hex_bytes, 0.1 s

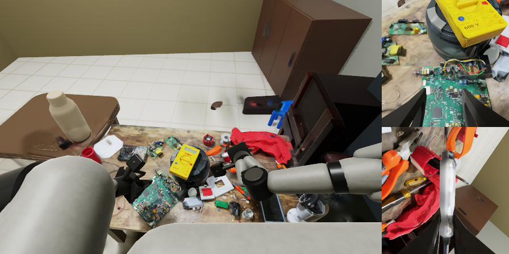R 170 578 424, 6 63 77, -45 -68 59, 14. L -162 600 330, 53 62 58, 70 7 -71, 40. Base. Camera 746, -1 72 69, 100 1 0

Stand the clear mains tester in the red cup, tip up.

8038138017EB8045F4FFF8008008008008008008DD800800800
